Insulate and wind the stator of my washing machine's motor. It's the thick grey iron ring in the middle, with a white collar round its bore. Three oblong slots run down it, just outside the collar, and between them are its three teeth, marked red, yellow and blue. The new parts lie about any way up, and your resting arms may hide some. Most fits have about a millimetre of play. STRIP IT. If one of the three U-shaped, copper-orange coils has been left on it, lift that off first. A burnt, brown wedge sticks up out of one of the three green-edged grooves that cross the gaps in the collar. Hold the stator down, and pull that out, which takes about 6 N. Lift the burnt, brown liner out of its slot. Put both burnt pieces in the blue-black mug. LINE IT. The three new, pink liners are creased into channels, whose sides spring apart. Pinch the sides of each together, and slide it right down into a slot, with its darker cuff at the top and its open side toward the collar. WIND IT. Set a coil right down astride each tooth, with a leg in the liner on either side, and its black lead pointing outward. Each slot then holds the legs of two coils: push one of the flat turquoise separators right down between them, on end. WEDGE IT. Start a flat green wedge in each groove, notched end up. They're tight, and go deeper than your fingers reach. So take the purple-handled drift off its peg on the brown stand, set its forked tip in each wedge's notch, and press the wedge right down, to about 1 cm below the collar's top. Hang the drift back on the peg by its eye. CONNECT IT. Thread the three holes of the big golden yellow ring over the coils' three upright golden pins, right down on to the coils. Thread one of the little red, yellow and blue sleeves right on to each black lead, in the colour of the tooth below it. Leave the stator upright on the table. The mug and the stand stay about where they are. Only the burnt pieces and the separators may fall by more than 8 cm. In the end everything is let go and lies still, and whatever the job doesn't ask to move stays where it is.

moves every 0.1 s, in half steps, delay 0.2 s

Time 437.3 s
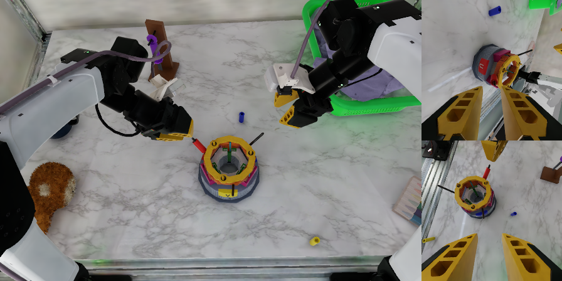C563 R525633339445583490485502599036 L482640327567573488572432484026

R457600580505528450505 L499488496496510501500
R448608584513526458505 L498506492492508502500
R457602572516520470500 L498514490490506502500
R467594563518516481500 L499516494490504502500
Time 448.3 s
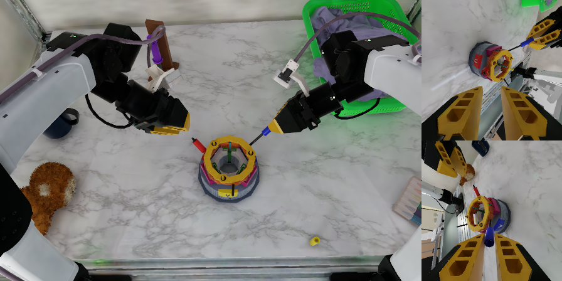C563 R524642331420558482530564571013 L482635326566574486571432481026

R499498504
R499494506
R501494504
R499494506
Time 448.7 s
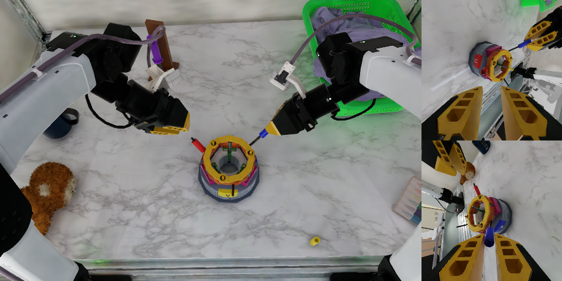C563 R524643330420558481530565570013 L482635326566574486571432481026

R499496504
R501496504
R501496506
R499496504
R499494504
R500496502
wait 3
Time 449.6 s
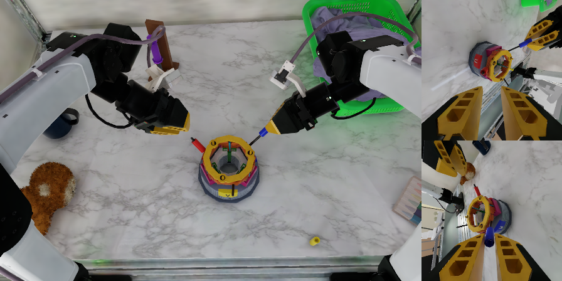C563 R524643331420558481530564571013 L482635326566574486571432481026

R495504505504504501490
R490508509507508503490
R478520501507512504490
R469532489507514504490
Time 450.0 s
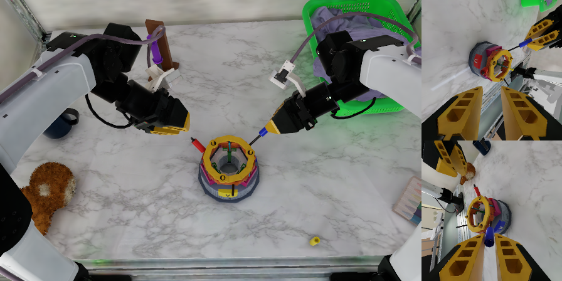C563 R523643331420558482530563572013 L482635326566574486571432481026

R469528481507510503490
R476518483507508503490
R488508491504508501490
R497500495504506499490
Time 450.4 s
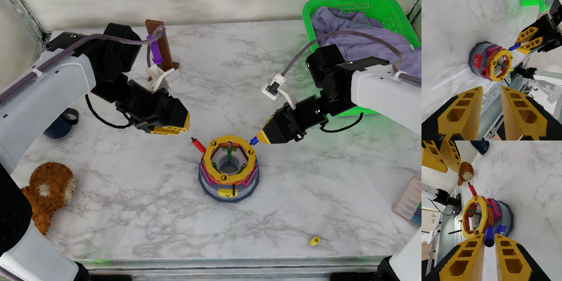C563 R518650328419556484530564571013 L482635326566574486571432481026

R499500494501506498490
R501500494
R501500494503504497515
R501500494503502497515
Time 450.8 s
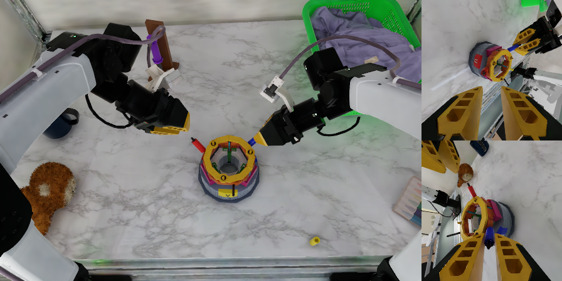C563 R518650328418556486531564570013 L482635326566574486571432481026

R501500494503502497512
R501496498
R504496499
R502496501
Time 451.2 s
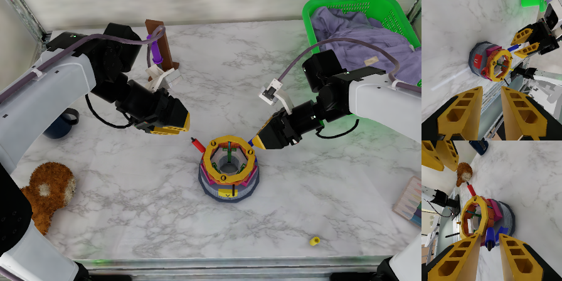C563 R518650327419557487533563571027 L482635326566574486571432481026

hold
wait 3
R515492494498498499500 L496500499513508493500
R530486489496496499500 L493498496526518488500
R550468493493498497500 L481496480558536476500
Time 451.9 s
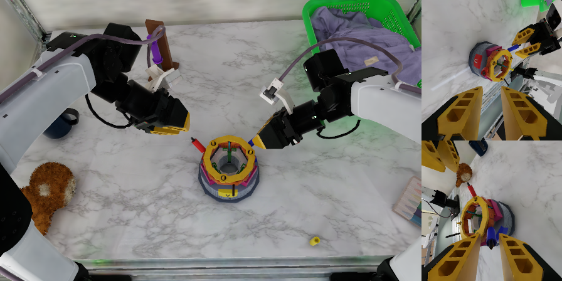C563 R518650327419557488533562571027 L482635326566573486571432481026

R566450499491500498500 L471486472589552467500
R567452487477514489500 L460472462611558464500
R563466461458524479500 L460466460619560464500
R555492417429542461500 L459476458622556469500
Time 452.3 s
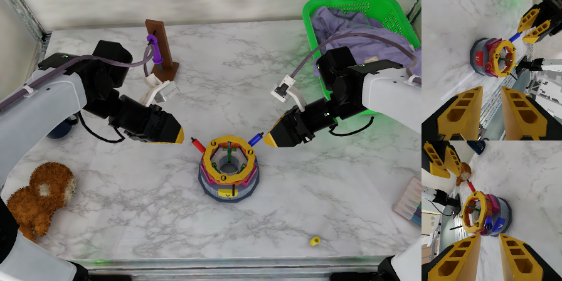C563 R526646328420558488537564567027 L477637319572569492557434452026

R554512395406558448500 L457484455622552476500
R553526377396566440506 L459488454613542484500
R556532372395570436506 L459488456606534490500
R554532368402570432506 L470488468585524493500
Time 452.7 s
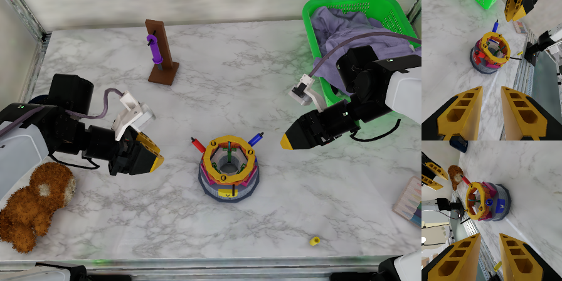C563 R534645317429569486562571534029 L469636310580559508536464414026

R552528369408568429500 L479492478563516496500
R554526372415568425500 L492494492540512497500
R557526374420566422500 L497494497526508498500
R553526375431558424505 L500494500516506498500
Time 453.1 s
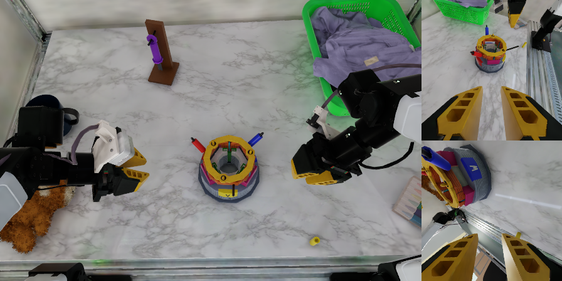C563 R540648299445580475584552484035 L464636305583552520528492404026

R550522378442548425505 L500494500512504499500
R537536405457534440500 L500496498510502498500
R529552430471522455500 L500496498510502498500
R526556451478514468500 L500496498508502498500
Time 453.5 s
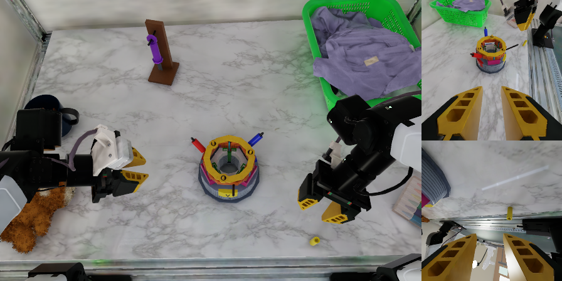C563 R545652283464586464588518455040 L464636305583552520526496404026

R519552467484508477500
R513532485491504486500
R510520491491502488500
R510512491491502490500
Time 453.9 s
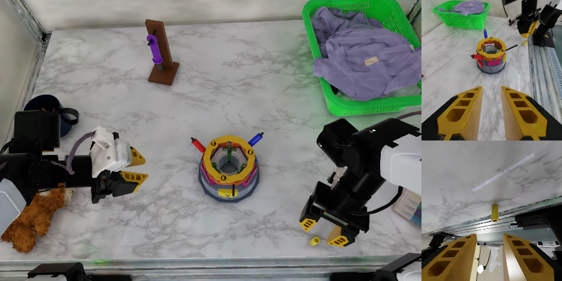C563 R547659276471587460586506450040 L464635305584550521525500403026

R512510489489500490500
R511508487489500490500
R513508487489500490500
R511506487489500490500
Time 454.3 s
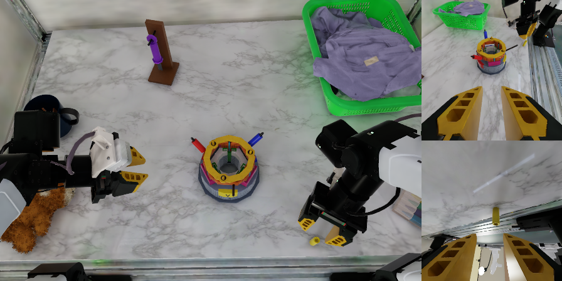C563 R546660277471587460586506449040 L464635305584550522525500403026

R509502488492500494500
R507500488495500495500
R506498488495498497500
R504496491
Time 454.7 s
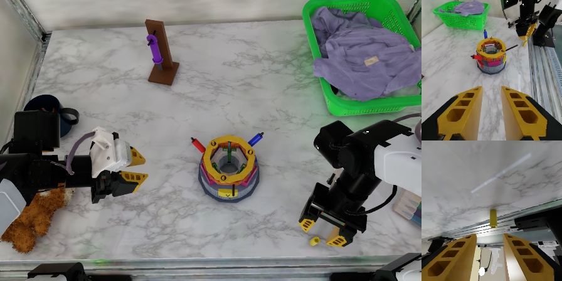C563 R547661277473587459586502449040 L464635305584550522525500403026

R503496493
R501498496
hold
hold
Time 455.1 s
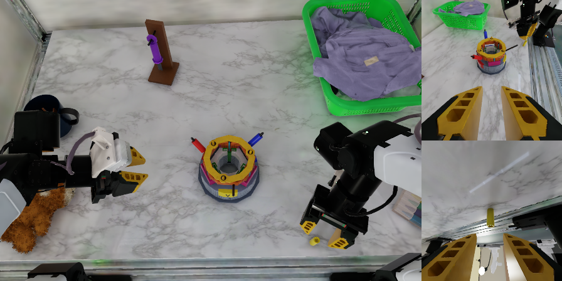C563 R548661275474586457586500449040 L464635305584550522525500403026

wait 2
R497510503502500501500
R495522503505502503500
R497532503
R493540506505502503500
R492536510505502503500
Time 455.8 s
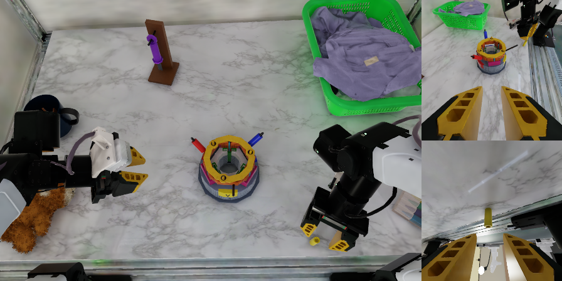C563 R549662274475586455586498449040 L464635305584550522525500403026

R492534510505500503500
R491524512507502504500
R491516512507502504500
R489510515509502504500
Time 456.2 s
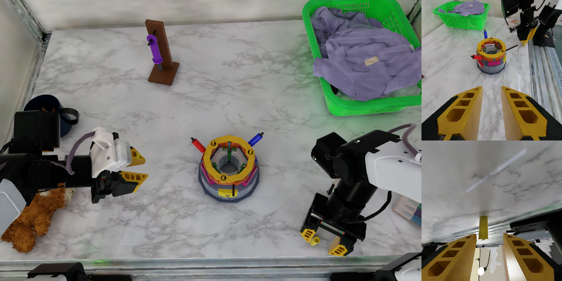C563 R549667272477585453586496450040 L464635305584550522525500403026

R491506514507502504500
R491506512507502504500
R493506512507502504500
R494506510505502505500
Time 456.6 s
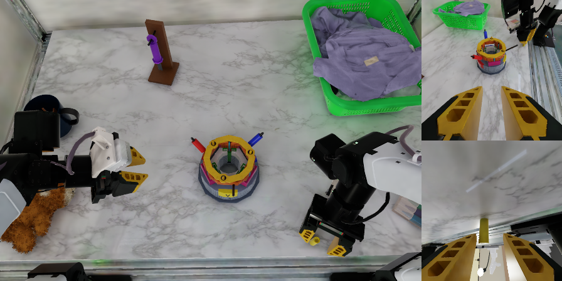C563 R549667273476586454587497450040 L464635305584550522525500403026

R496502507
R495500505
R497498503
hold
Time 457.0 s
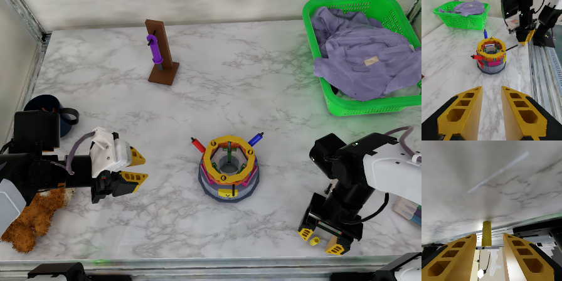C563 R548668274475586456587499450040 L464635305584550522525500403026

hold
hold
hold
R498498500500500500461
R498498500500500500461
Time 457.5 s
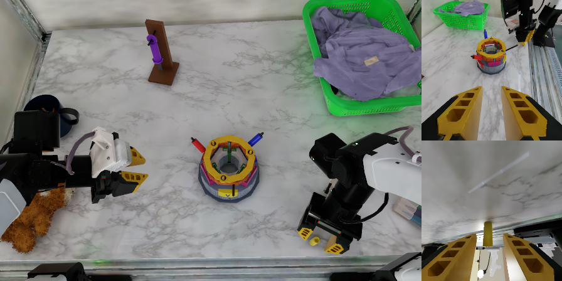C563 R548668274475586456586500450040 L464635305584550522525500403026

R500498500500500500484
R500498500500502500488
R500498500500500500488
R500498500500500500488
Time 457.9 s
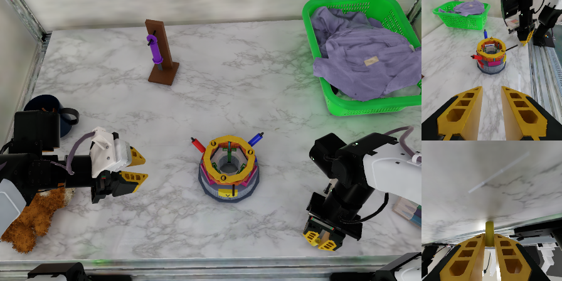C563 R548668274475586456586500450013 L464635305584550522525500403026

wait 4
R503480493498500499490
R507462486493500497490
R489444498505486486490
R471434515515474478490
R441432528536462471490
R430436535549464464490
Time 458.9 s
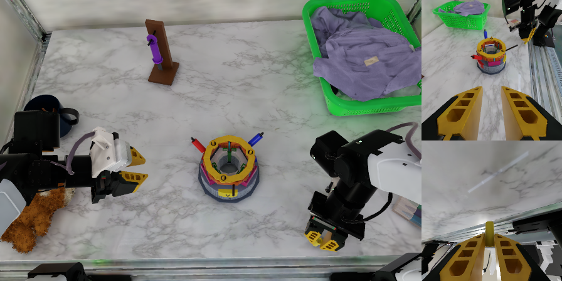C563 R546663274477587457588500453013 L464635305584550522525500403026

R424440534556474466490
R421444541559486472490
R416448546561500482490
R411448551564508491490
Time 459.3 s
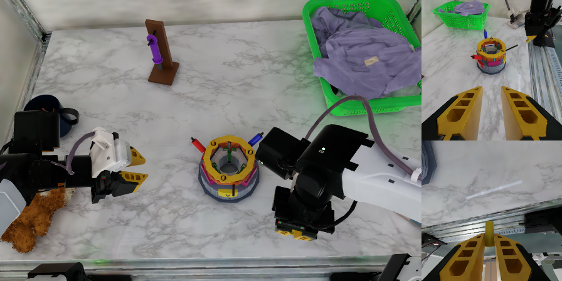C563 R529650277493598479597502477013 L464635305584550522525500403026

R400446548561512504490
R390444546558512513490
R403462549547514516490
R418478554539514518490
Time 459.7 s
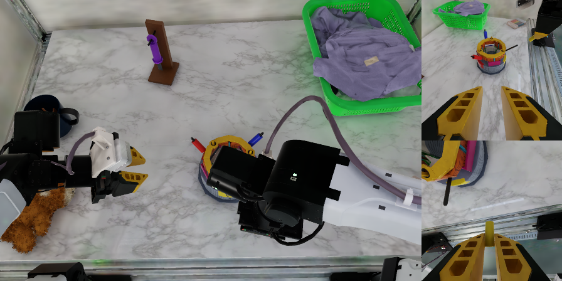C563 R516642279493600501598508479013 L464635305584550522525500403026

R452502558529514510490
R470512558522510505490
R476512549517506504490
R478510540515504503490
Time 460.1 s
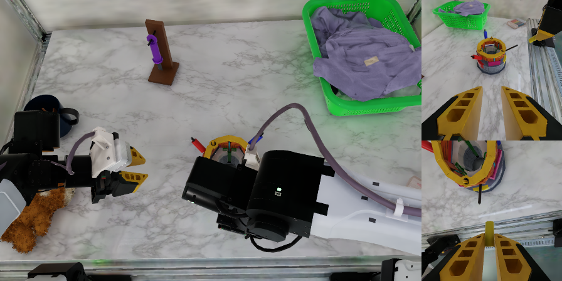C563 R508639282488598514596515477013 L464635305584550522525500403026

R481510533515502501490
R483510531512502499490
R484512530512502499490
R484510530512502499490
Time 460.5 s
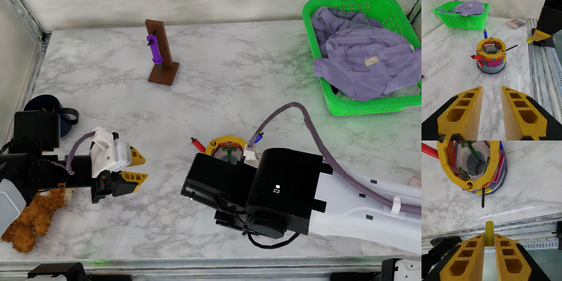C563 R507639284487598515596517476013 L464635305584550522525500403026

R486506526513502501490
R490502519509500502490
R494498510
R497500505
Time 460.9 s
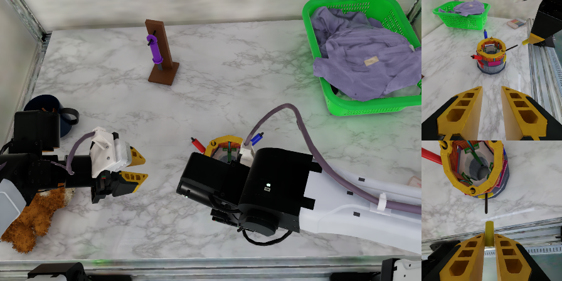C563 R505641287487597520595518475013 L464635305584550522525500403026

hold
hold
hold
hold
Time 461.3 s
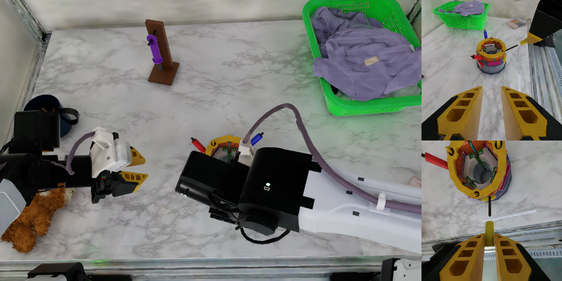C563 R505640288487597521595518476013 L464635305584550522525500403026

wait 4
R502502500
R500504502
R500506502500502498490
R500506502
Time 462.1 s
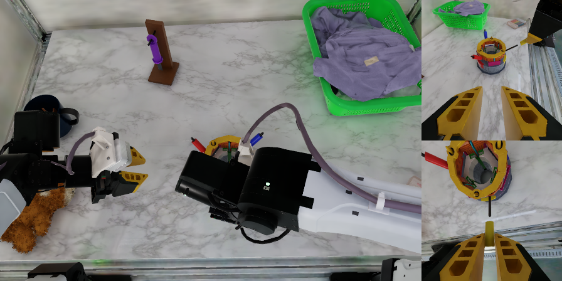C563 R505641288487597521595518476013 L464635305584550522525500403026

R500504502
hold
hold
hold
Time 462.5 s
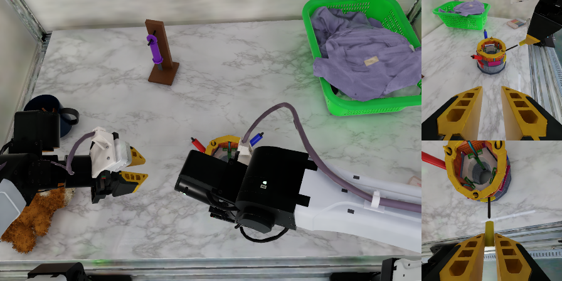C563 R505641288488597521595517476013 L464635305584550522525500403026

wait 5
R499504504500502500490
R498508509500504498490
R499514513
R497516515500506498490
R496508511
R497504507
R499502502
